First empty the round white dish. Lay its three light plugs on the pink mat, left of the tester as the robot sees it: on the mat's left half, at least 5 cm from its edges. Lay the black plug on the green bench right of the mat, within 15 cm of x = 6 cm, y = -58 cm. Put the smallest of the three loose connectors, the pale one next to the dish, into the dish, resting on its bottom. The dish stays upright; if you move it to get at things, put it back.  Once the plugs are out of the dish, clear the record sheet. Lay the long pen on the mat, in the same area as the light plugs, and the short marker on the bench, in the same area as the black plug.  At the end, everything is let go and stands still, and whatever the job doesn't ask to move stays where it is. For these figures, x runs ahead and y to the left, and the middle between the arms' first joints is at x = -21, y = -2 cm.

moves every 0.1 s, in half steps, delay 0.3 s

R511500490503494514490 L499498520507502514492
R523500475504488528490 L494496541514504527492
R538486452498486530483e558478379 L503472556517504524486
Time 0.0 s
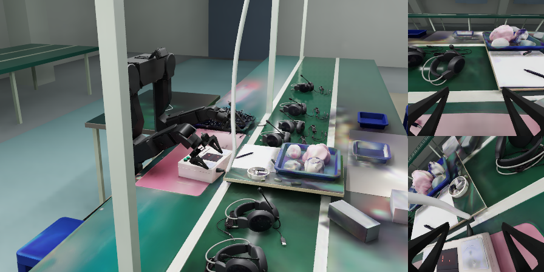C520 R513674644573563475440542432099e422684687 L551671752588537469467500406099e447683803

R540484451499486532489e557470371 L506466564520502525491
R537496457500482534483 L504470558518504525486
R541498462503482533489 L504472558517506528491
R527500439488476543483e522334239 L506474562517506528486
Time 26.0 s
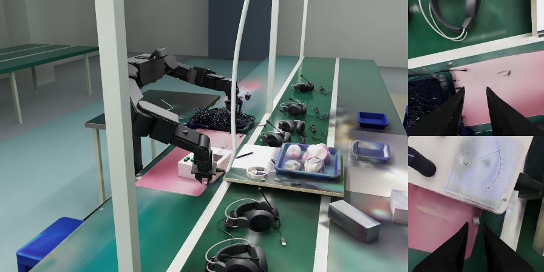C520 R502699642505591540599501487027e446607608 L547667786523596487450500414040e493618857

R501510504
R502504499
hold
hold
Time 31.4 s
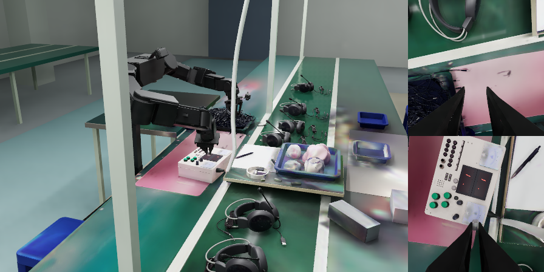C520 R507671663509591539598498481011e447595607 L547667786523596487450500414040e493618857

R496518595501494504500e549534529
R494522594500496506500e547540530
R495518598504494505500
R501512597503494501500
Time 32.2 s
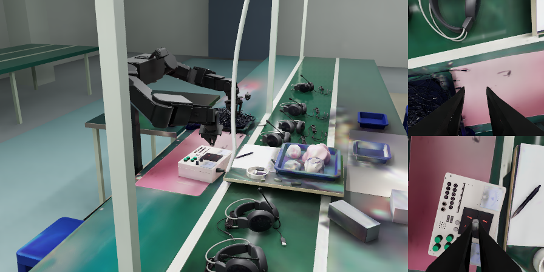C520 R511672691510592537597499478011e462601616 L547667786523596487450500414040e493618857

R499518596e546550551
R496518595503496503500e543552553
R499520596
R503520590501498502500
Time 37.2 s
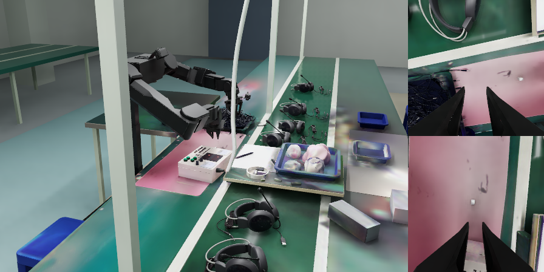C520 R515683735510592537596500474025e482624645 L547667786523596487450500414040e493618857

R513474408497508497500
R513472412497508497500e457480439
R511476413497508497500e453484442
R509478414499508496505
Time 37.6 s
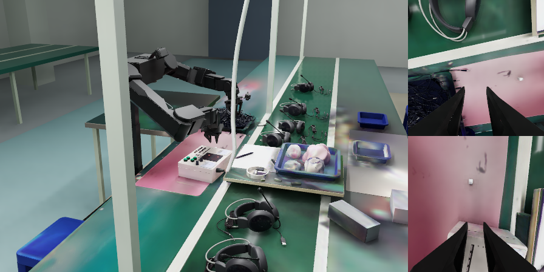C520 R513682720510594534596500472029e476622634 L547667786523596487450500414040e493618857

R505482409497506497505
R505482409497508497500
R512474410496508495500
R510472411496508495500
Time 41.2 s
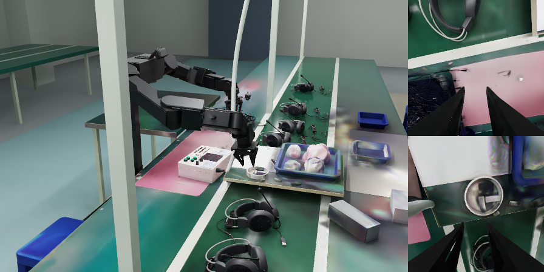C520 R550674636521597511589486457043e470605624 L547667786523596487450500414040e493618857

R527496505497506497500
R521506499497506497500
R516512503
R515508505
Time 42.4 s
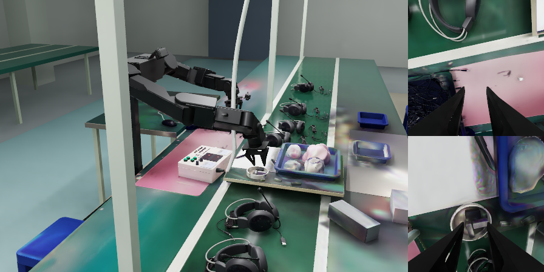C520 R560679643523597508588483455043e481605635 L547667786523596487450500414040e493618857

hold
hold
hold
R501504502
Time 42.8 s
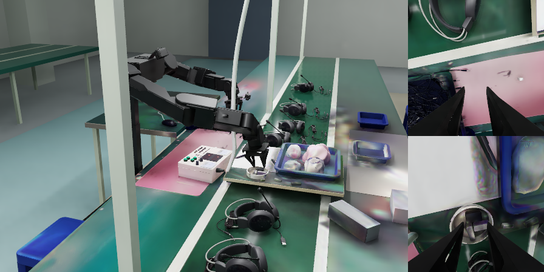C520 R560680643523597508588483455043e481606635 L547667786523596487450500414040e493618857

R498508505
R498514507
R499516509
R502514506
R502512506
R500514500
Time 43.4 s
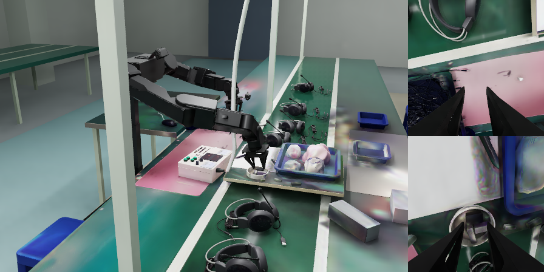C520 R560683643523597508587483455043e481607636 L547667786523596487450500414040e493618857

R499516498
R499510498
R497506499
R499500498
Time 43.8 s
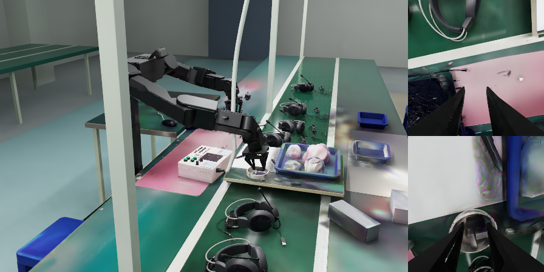C520 R561685644523597508588483455043e482608637 L547667786523596487450500414040e493618857

hold
R500500500500500500495
R500500500500500500495
R500500500500500500490
R499500498500500500490
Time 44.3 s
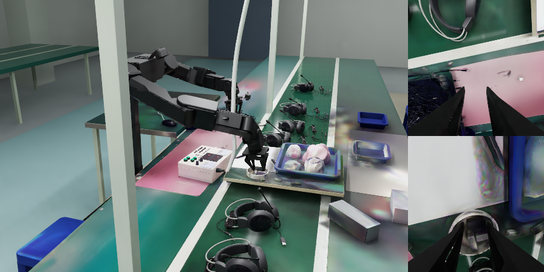C520 R560685644523597508588483455042e482608637 L547667786523596487450500414040e493618857

R500500500500500500490
R500500500500500500490
R500500500500500500495
R499500498500500500495
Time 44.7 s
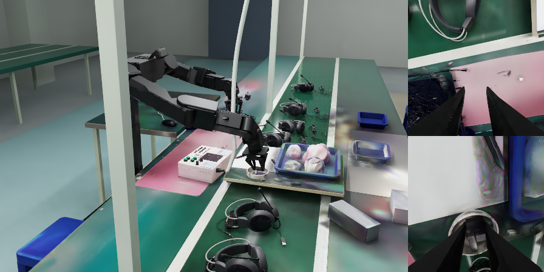C520 R560685644523597508588483455035e482608637 L547667786523596487450500414040e493618857

R500500500500500500495
R499500498500500500505
hold
hold
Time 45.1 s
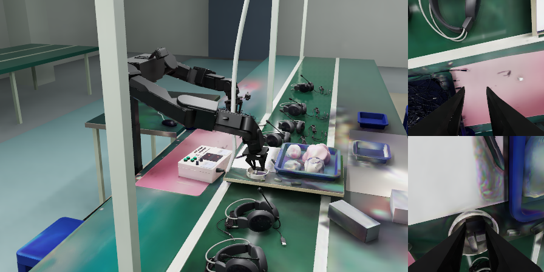C520 R560685644523597508588483455035e482608637 L547667786523596487450500414040e493618857

R499494496
R495488493
R497480492
R499474496
R500464489
R502456487
R505462485
R509468488
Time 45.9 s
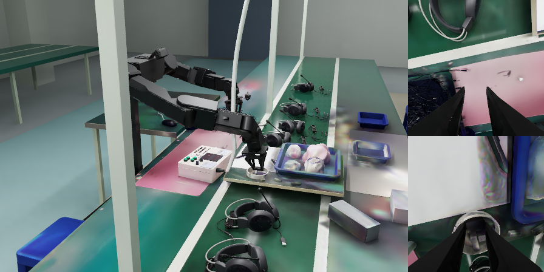C520 R559684646521598507588484456035e482608637 L547667786523596487450500414040e493618857

R509474488
R506476487
R506476487
R506476487
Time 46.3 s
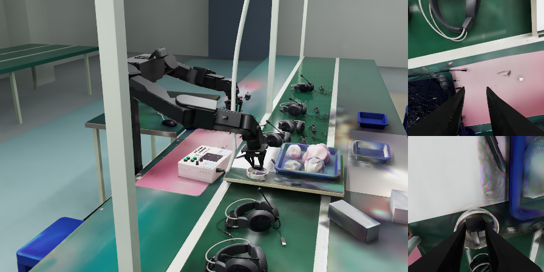C520 R559683646521598507588484456035e481607635 L547667786523596487450500414040e493618857

R506482487
R504490494
hold
hold
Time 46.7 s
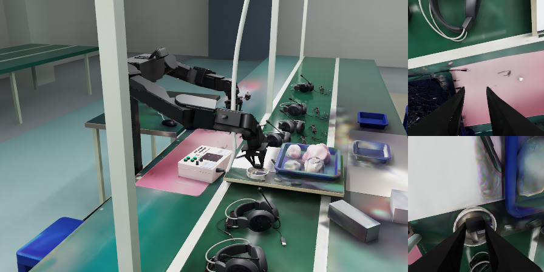C520 R560680644523597507588483455035e481607635 L547667786523596487450500414040e493618857

hold
R499480498
R499460498
R485450478502504499500
R469456460502510499500
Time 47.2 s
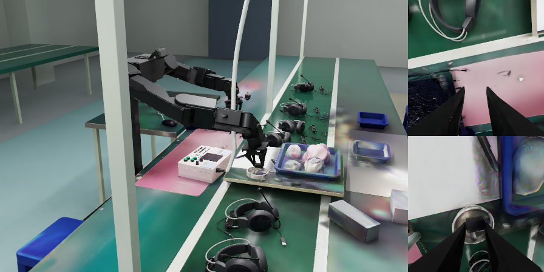C520 R559679644522597508588484455035e479606633 L547667786523596487450500414040e493618857

R465476457500508500500
R455498463503508501500
R447510477505510502500
R435522475505508502500
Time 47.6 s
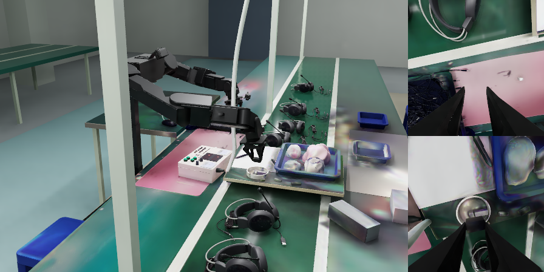C520 R555670636523597507585484450035e473604626 L547667786523596487450500414040e493618857

R426532467504510505500
R426528474505512507500
R431522480504510505500
R431524480503508503500e432530465
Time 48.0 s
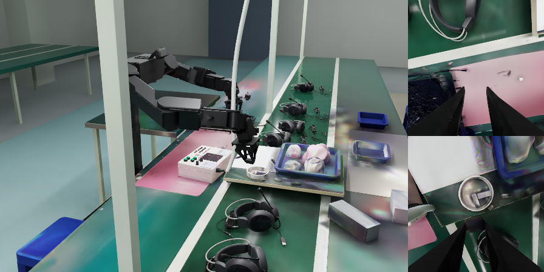C520 R545670629523597507580486441035e462606617 L547667786523596487450500414040e493618857

R427526480504510505500e429530468
R427528480506512504500
R429524479503510503500
R428522477503510503500
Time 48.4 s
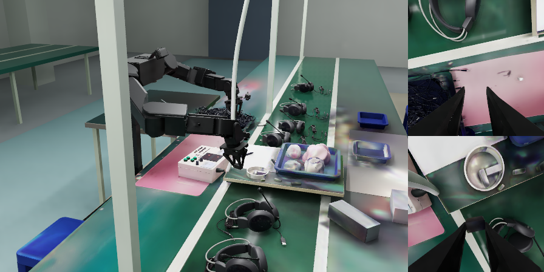C520 R532673623521598507574488434035e449609609 L547667786523596487450500414040e493618857

R427524480504510505500
R425524481504512505500
R425524481504512505500
R427524480504510505500
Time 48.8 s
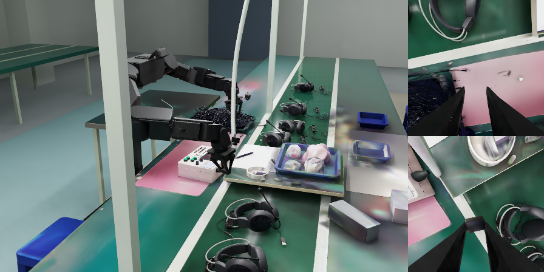C520 R519675616521598506568490427035e436610604 L547667786523596487450500414040e493618857

R428524477504512505500
R426522478504512505500
R426522478504512505500
R426524478504512505500
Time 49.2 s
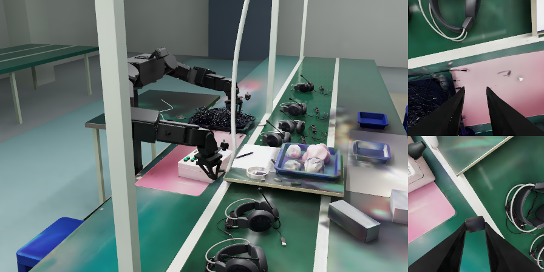C520 R506678610519598506560493421035e423609601 L547667786523596487450500414040e493618857

R426524478504512505500
R426522478502512506500
R425522476502512506500e442492500
R426522478504512505500e445490501
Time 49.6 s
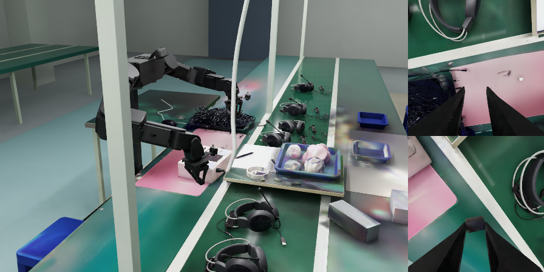C520 R493680605519598506553495415035e412607600 L547667786523596487450500414040e493618857

R427524480504514505500
R427524475502514506500
R426530478504512505500
R424536479505512507500
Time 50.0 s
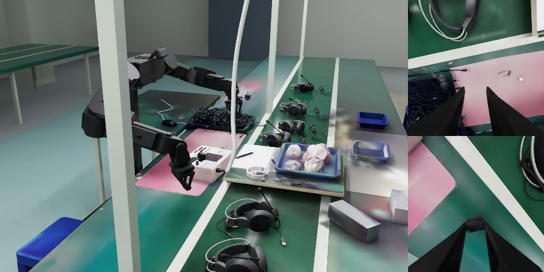C520 R480683598518598505544497410035e402604600 L547667786523596487450500414040e493618857

R437550485503510508500
R452560490503508508500
R460564495501504508500
R466556493501504508500
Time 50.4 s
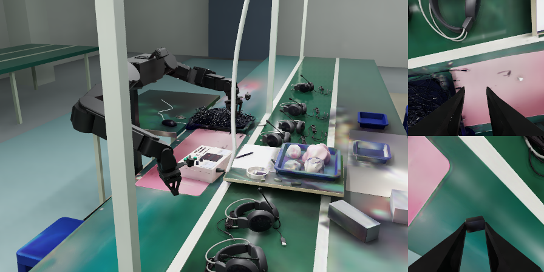C520 R470686594519598506537499407035e396600600 L547667786523596487450500414040e493618857

R472548500501502508500
R479538501500500506500
R484538508
R489540510
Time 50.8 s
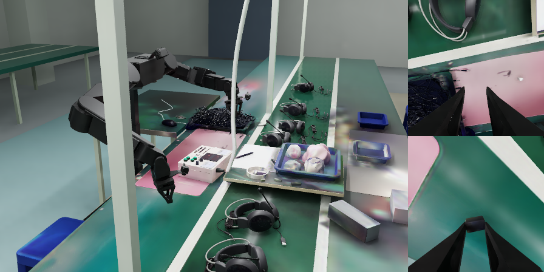C520 R465693591518598505533499406035e395600600 L547667786523596487450500414040e493618857

R490544512502500506500
R493544515504498505500
R492544518504496505500
R490542514502498506500
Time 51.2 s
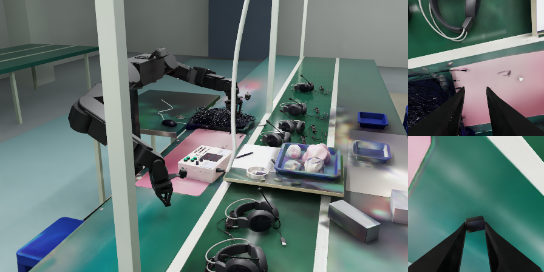C520 R464695590518598504532498405035e395601600 L547667786523596487450500414040e493618857

R489538517502498506500
R492532518502498506500
R492528518504498505500
R494528517504498505500
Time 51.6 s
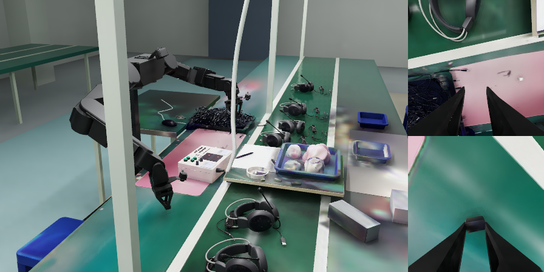C520 R464698590518598505533498406035e396603600 L547667786523596487450500414040e493618857

R494528517502498506500
R494526519504498505514
R495520517503496503513
R498510505501498502509
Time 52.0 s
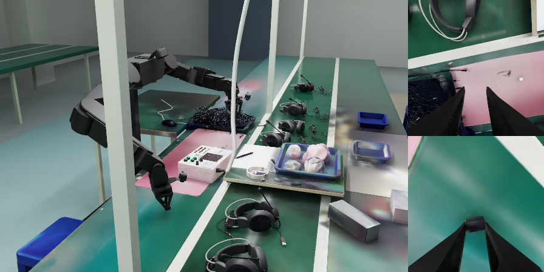C520 R464699590518598505532499405035e397603600 L547667786523596487450500414040e493618857

R496504499
hold
hold
hold
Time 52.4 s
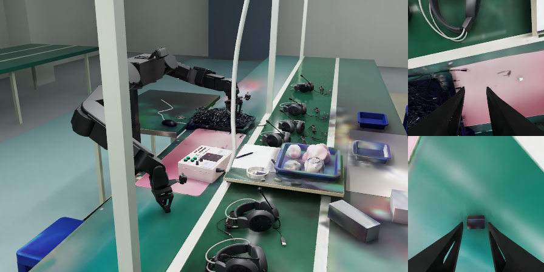C520 R463701592516599506534500406046e397604600 L547667786523596487450500414040e493618857

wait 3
R503460501
R505418502
R544400516501508496500
R576396509497516491500
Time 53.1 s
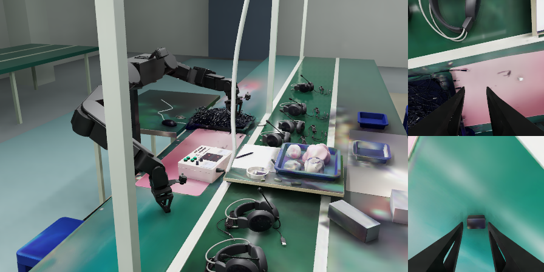C520 R462701592513599506534501406046e397604600 L547667786523596487450500414040e493618857

R591428527500512489500
R588458538501510491500
R591472546505508492500
R589468544505508492495
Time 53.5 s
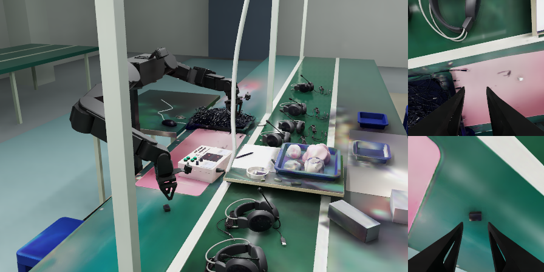C520 R469687595512599504525501403046e398602600 L547667786523596487450500414040e493618857

R586464532501512491495
R584464533503512490500
R585466539504510492500
R586466537504510492500
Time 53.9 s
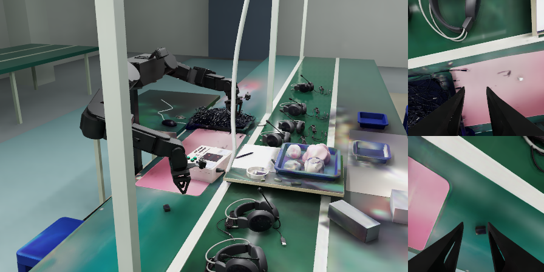C520 R483686602512599504516502401042e405608600 L547667786523596487450500414040e493618857

R585464535503510490500e550528509
R583464529504512492500
R582466527502512493500
R580466522500514494500
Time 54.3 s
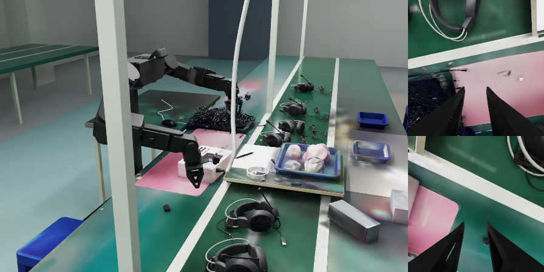C520 R497683610513599505508504400042e415613601 L547667786523596487450500414040e493618857

R581466524500514494495
R580468522502514493495
R578468522502512493500e568492516
R578468521501514496500e569484515
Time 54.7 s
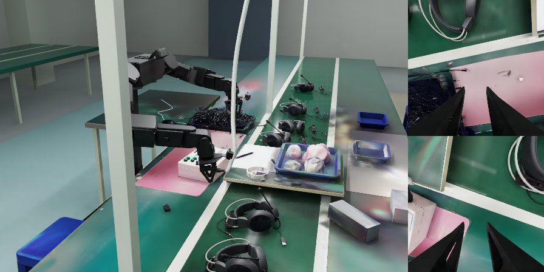C520 R510681616514599504499504400040e427618604 L547667786523596487450500414040e493618857

R574470522501514497500
R574476528503512497500
R572480529501512497495
R574476522501514497495
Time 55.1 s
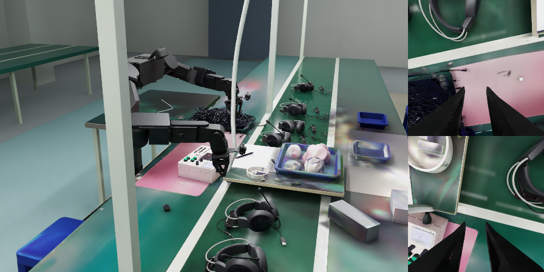C520 R524677622517599503490505401037e439618608 L547667786523596487450500414040e493618857

R574472522501514497500e570472530
R573474520501516497500e571466532
R573472518499514498500
R572476523501514497500
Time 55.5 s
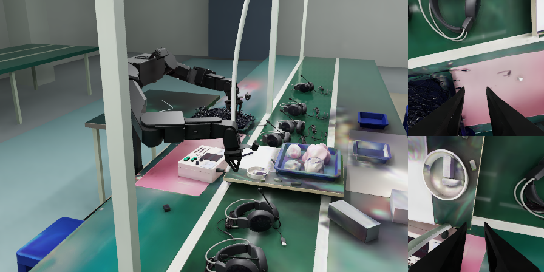C520 R537676629517598505481508402032e453619614 L547667786523596487450500414040e493618857

R572486527502514499500
R565488521501514497500
R558488513501514497500
R544488505501510497500e541474532
